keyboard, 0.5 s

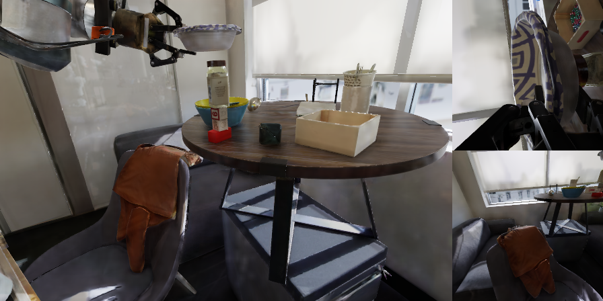R -74 -48 563, 97 25 2, -25 97 1, 35. Camera 186, -2 36 93, 100 5 0

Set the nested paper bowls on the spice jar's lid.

> f10 x1
